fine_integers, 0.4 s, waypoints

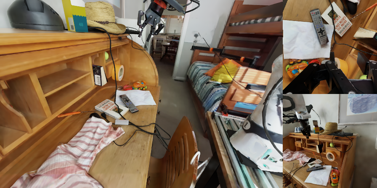R 546 -170 416, 31 18 -93, 77 53 36, 45. Camera 362 442 443, 24 -84 -48, -95 -31 7
54626,-17000,41650,13630,25711,4666,4516

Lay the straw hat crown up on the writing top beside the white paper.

65541,-23041,49542,17689,20247,6251,3241
